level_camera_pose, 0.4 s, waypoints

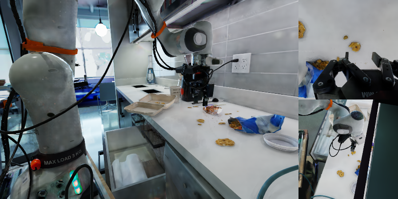R 234 180 669, 0 100 -3, -33 3 94, 60. Camera 269, -1 22 98, 100 4 0
R558545417500600497467503594060

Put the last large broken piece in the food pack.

R559548415500600500466500594060
